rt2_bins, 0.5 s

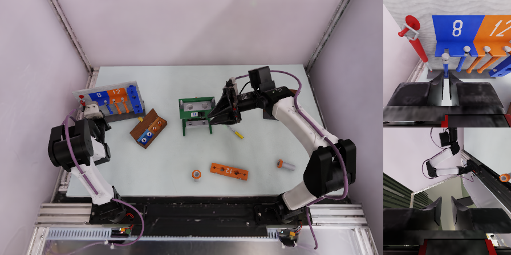R 243 -38 311, -12 96 -24, -25 -26 -93, 26. L 406 430 79, 96 22 -15, 22 -98 0, 10. Camera -179 16 960, 51 2 -86, 1 -100 -1

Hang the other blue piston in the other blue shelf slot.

0 128 128 128 128 128 128 176 134 129 128 128 128 128 255
